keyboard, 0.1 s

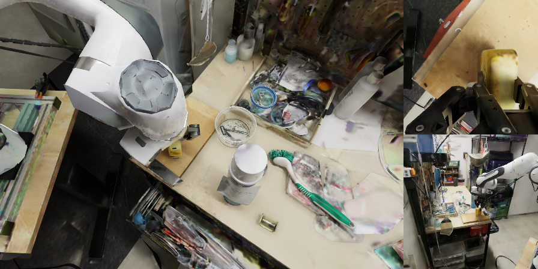R -76 565 277, -3 96 27, 100 1 7, 34. Camera 651, 0 89 45, 100 0 0

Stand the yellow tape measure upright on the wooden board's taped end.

> a2 f2 s3 x34
